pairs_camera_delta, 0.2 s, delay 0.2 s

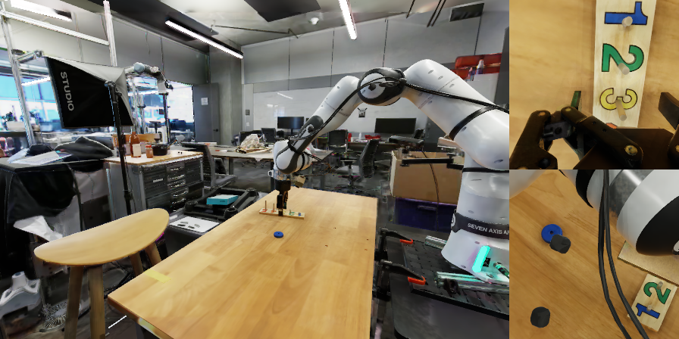R 135 207 1070, 2 98 19, -31 18 -93, 82. Camera 433, 0 -98 -20

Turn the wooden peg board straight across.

position x=-5 y=-1 z=+3 rotation rx=+0.8 ry=-0.4 rz=+0.9 grip=+1
